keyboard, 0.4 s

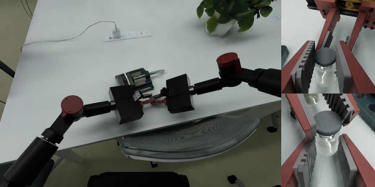R 72 516 272, -81 59 4, 5 -1 100, 19. L 53 492 270, 88 30 37, 39 0 -92, 18. Camera 533, 2 86 51, 100 -2 0

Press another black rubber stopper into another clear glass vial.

R> x5 L> x9
